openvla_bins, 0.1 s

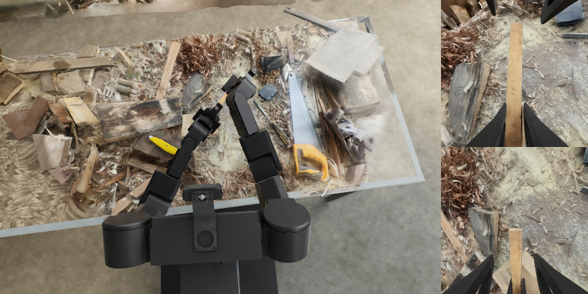R 43 -223 1268, -26 -9 96, 73 63 26, 48. L -28 -147 1300, 32 -54 78, 77 62 11, 19. Camera 1292, -1 -29 -96

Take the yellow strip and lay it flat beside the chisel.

127 127 134 132 128 127 124 128 128 128 128 128 128 0
